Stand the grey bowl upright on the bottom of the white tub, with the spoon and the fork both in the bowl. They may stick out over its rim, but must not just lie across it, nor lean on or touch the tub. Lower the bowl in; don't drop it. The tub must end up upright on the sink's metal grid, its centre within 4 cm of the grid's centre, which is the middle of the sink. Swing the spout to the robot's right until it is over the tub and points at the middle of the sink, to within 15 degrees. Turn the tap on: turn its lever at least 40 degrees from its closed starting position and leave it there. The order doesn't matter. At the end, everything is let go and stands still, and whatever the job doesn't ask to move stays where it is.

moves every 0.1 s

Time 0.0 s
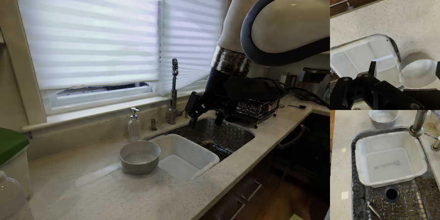C520 R529552355482596521408491462088e627503258

R499511509500499499500
R498522517499498498500
R497532525499496497500
R497536531499495497500
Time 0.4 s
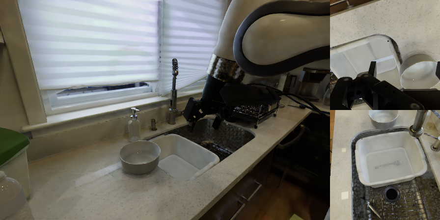C520 R529558359483596520409492460088e625500261

R497537534499495496494
R498537535499495496494
R498536535499495496491
R498536534500495496500
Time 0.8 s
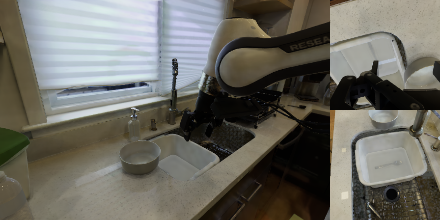C520 R527569367485597518410494457079e619494268

R498535534500495496491
R497535534500495496495
R497535534499495497492
R497536534499495497500
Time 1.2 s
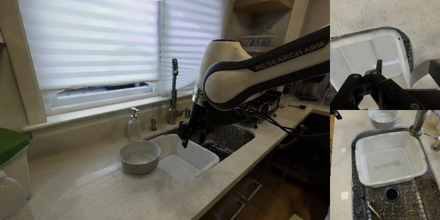C520 R526580376487598517412497453070e612489277

R498536535499495496492
R497535535499494496495
R496534536499494496492
R494533537499494496500
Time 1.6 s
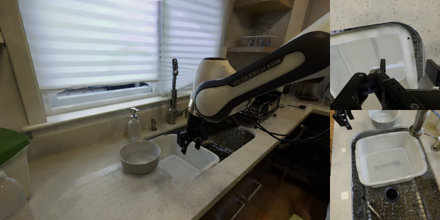C520 R526592384490598515414499449061e604486288

R494533538499495496492
R493534538499495497500
R493534538499495497492
R494535538499494497500
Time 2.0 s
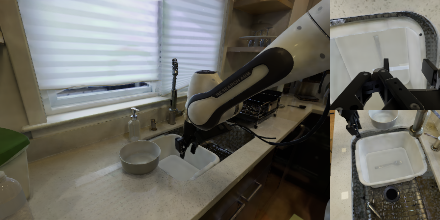C520 R525602392492599514416501446052e596484301

R494535538499494496500
R493535539499494496500
R493535539499495496500
R492535539499495497500
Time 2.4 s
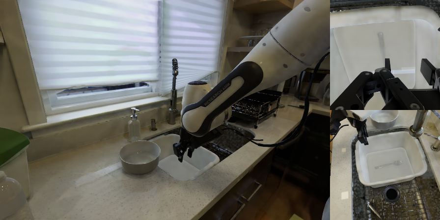C520 R524613400495599513419503442050e589486314

R493535540499495497500
R493536540499495497500
R493536540500494497500
R493537540500494497500
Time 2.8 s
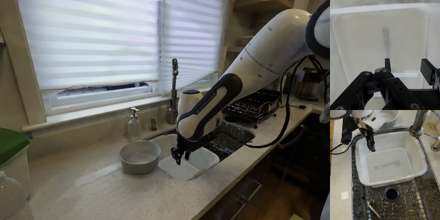C520 R523624409498599511421505439050e583490327

R493537539499494497500
R493537539499495497500
R493534538500495497500
R494531536500495497500
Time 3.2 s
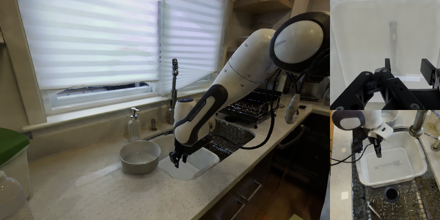C520 R522635417500599510424507435050e577496339

R494526531500496498500
R495517524500497498500
R496512521501497499500
R497509519501497499500
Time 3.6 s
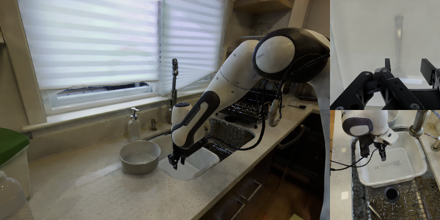C520 R520641422501600509425507434050e574501345

R498508518501497499500
R499508517501497499500
R499508516501497499500
R499508515500497499500
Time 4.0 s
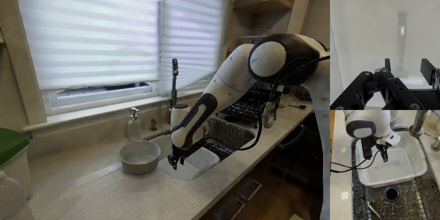C520 R520643424502600509426508433050e573503348

R499508515
R499507515
R500504513
R500502511
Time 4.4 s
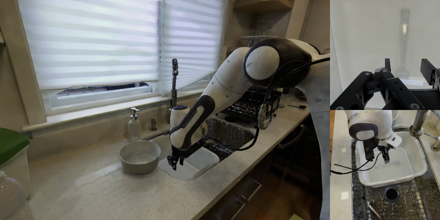C520 R520646426502600509427507432050e572505350

R500500509
R500499508
R501499508
R501499507
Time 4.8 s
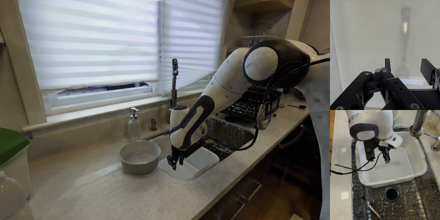C520 R519646427502600509427508432050e572505350

R501499506
R501500504
R501500502
hold
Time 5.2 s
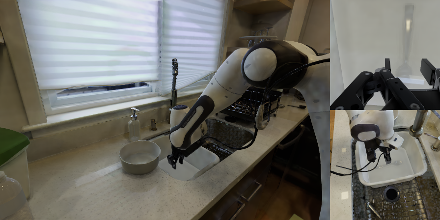C520 R519646429502600510428508431050e572506351

hold
hold
hold
hold
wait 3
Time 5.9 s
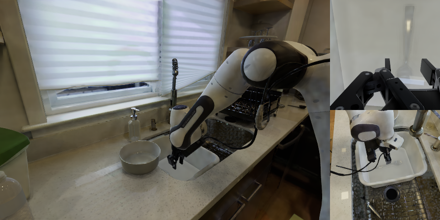C520 R520646429502600509428508431050e572506351

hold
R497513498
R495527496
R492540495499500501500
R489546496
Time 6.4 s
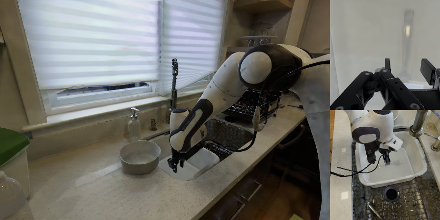C520 R520652427503600507429507430050e571508353

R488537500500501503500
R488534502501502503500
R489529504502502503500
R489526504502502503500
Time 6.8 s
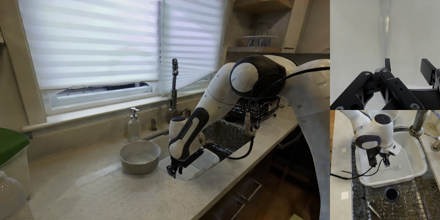C520 R519661426502600505429505430050e568514357

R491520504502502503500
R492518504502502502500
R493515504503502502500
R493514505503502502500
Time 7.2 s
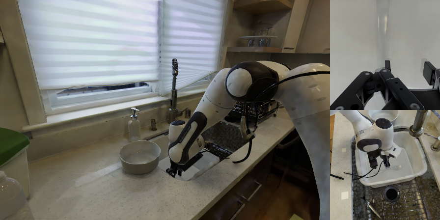C520 R518666426502600505429505430050e567518360

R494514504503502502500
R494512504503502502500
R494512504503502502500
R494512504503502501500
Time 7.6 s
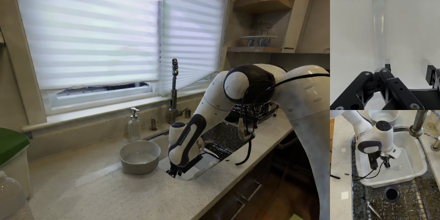C520 R518669426501600505429504430050e566520361

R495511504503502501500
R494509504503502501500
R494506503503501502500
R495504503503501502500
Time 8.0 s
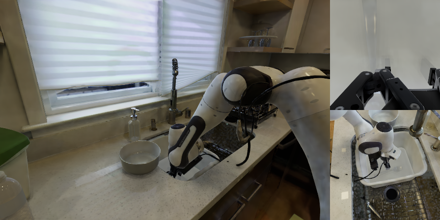C520 R518671426502600505429505430050e566521362

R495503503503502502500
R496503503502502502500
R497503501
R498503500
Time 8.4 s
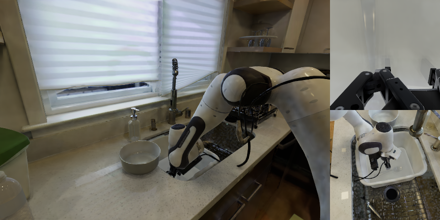C520 R517671427500600507428505431050e565521362

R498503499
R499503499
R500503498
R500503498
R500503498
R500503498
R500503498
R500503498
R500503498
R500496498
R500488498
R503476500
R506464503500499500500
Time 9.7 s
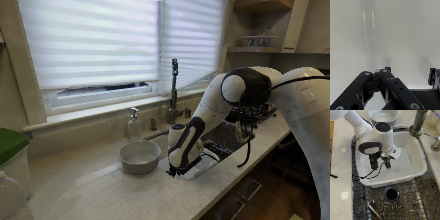C520 R516670428500600508428505431050e565521362

R517464512
R527467518
R529474514498498499500
R528487510497497499500
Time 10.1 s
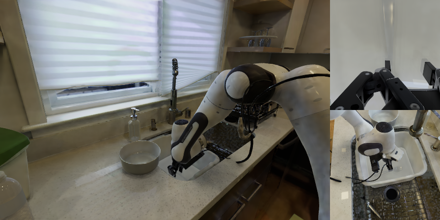C520 R521666434499599510427506432050e568519362

R522495506497497499500
R515499503497497499500
R510503501497498499500
R506504500497498499500
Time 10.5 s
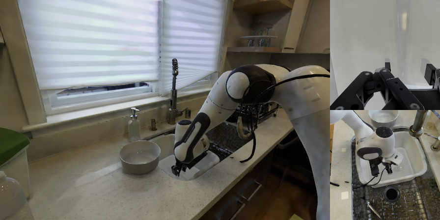C520 R525668435500600509428506431050e570520363

R503504502498498500500
R502503505
R501501506
R501500507
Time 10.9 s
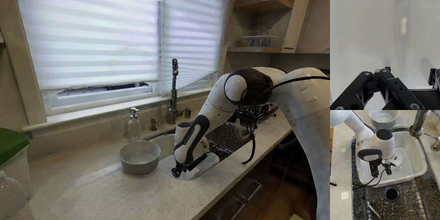C520 R526671434501600508428506431050e569522364

R501502507
R501503507
R501503507
R501503506
R502503506
R502503506
R502503505
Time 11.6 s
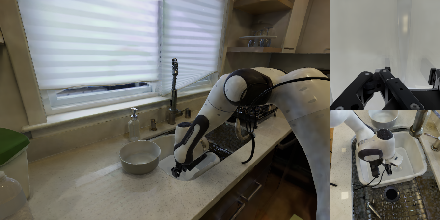C520 R525671435501600508429506430050e569522364

R502503505
R502503504
R502503504
R502503504
R502503504
R502503504
R502503504
R502503504
R502503504
R502501504499499500493
R502499504499499500493
R503500503499499500460
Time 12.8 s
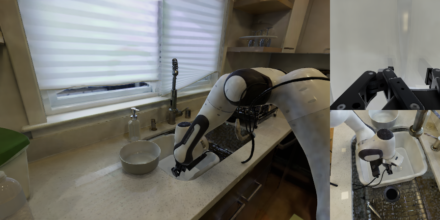C520 R525670435500600508429506430042e569522364

R504500502499499500460
R504501502499499500460
R505501501499499500468
R505501501499499500468
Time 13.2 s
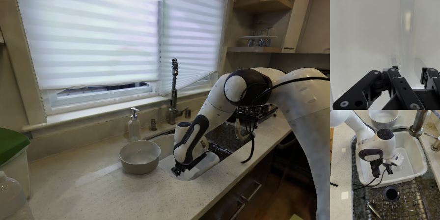C520 R525670436500600508429506430032e569522364

R505501501499499500468
R504501501
R504501500
R503501500
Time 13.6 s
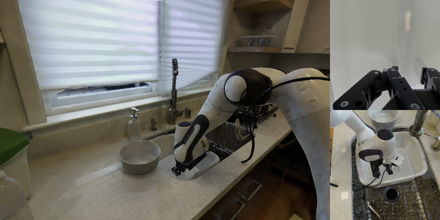C520 R525670436500600508429506430032e569522364

R503501500
R503494499
R502487498
R501472496498501500490
R499458493498502500490
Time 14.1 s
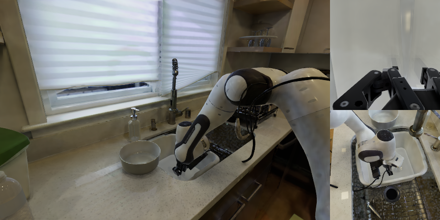C520 R526670437500600508429506430032e570521364

R493440487496504500490
R489426480496505499490
R484418472495506499490
R489434472496505499490
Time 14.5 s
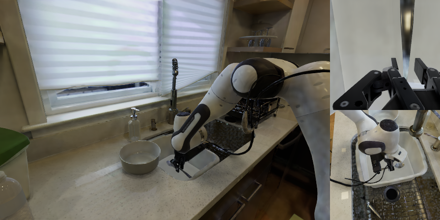C520 R522656436500600505427504432032e572515360

R489437467496505499490
R489439464496506499490
R486434461496507498490
R484428461496508498490
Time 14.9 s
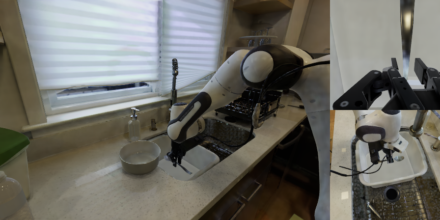C520 R518643430500600502424501435032e574507353

R484423461497508498490
R485422462497509499490
R487422463497509499490
R488423463497509499490
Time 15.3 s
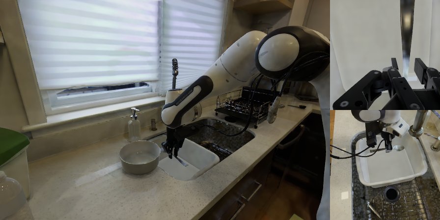C520 R512625424501600499420500440032e575500344

R488425464497509499490
R485427462496508498490
R483429461496508498490
R481435459496508498490
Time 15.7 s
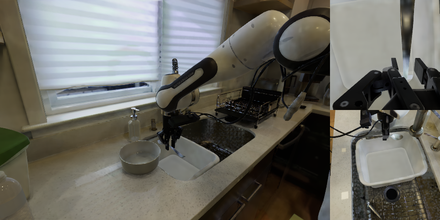C520 R507608416501600495417499445032e577495336

R481441457496508498490
R480449456495507497490
R480454456495507496490
R477461456494506496490
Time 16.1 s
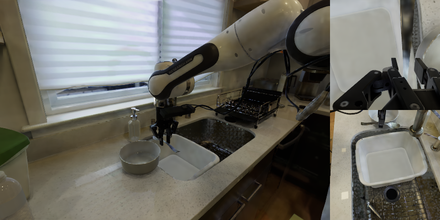C520 R501597407503599491414498449032e578493331

R474465456493506495490
R471472457493506494490
R467478460492506494490
R462488464491507493490
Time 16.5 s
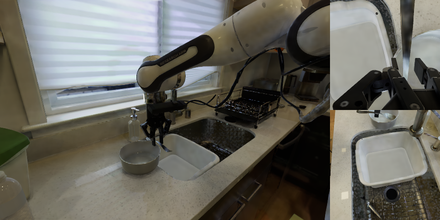C520 R493592396508598484412499452032e575494331

R460495468490507493490
R458502472489507492490
R459505476488507491490
R469501482491506493490
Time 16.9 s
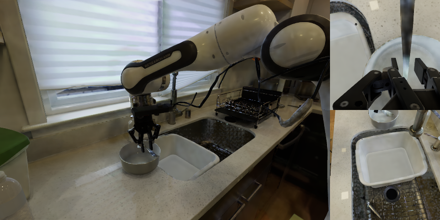C520 R482596389513596474410501456032e567500338

R473502486491506492490
R478501487491506492490
R479500487491506492490
R482496489493505494490
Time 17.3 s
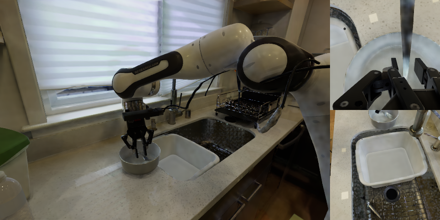C520 R477601387518592466409503459032e560508344

R487496490495505495490
R491495491497504497490
R494493491498503497490
R496492490498503497490
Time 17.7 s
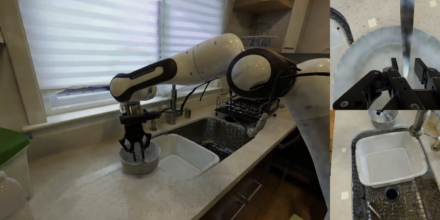C520 R475605387519590462408503460032e557512347

R496490490499503497490
R497491490499503497490
R497494490500503498490
R497495490500502498490
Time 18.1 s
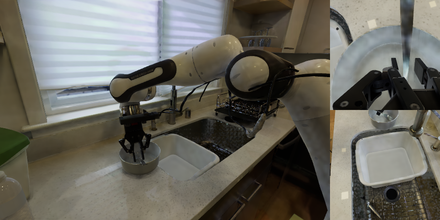C520 R475606387520590461408503460032e556513348

R497494490500502498514
R497494490500502498513
R497494490500502498513
R497493491500502498507
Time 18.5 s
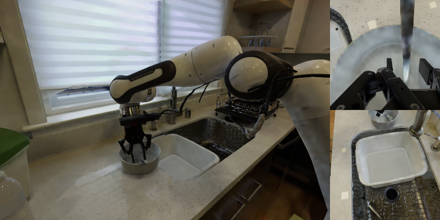C520 R475607387520590461408503461045e556514348

R496490491
R497488493
R499489495
R503491497
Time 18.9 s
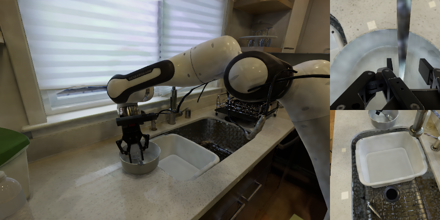C520 R473606385520590461408504462045e555514347

R505493499
R505496500
R504498500
R502500499
